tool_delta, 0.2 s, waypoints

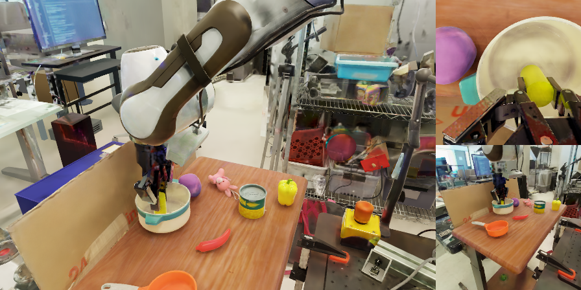R -137 442 569, 0 100 0, -30 0 -95, 30. Camera 486, 0 46 89, 100 0 0

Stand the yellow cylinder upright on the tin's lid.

R511502461499500500470
